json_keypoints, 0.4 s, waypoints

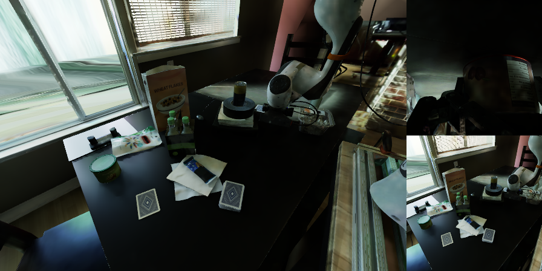R 405 -420 22, 8 -70 -71, 99 13 -1, 83. Camera 249 431 463, 51 -63 -59, -80 -60 -4
{"arm": {"points": [396.2, -336.1, 107.8, 354.3, -426.1, 23.0, 456.7, -413.2, 21.4]}}

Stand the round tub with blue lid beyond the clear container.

{"arm": {"points": [398.1, -336.2, 104.4, 368.8, -425.4, 19.6, 448.0, -415.5, 19.4]}}
